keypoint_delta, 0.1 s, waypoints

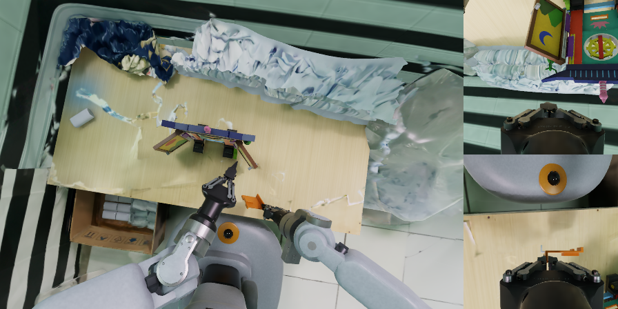R 106 857 -129, -29 95 15, -93 -31 20, 4. L 6 635 15, 42 48 77, -90 11 42, 0. Camera 987, -1 100 6, 100 1 0

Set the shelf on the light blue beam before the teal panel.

R481487488477490524487489520 L500500499
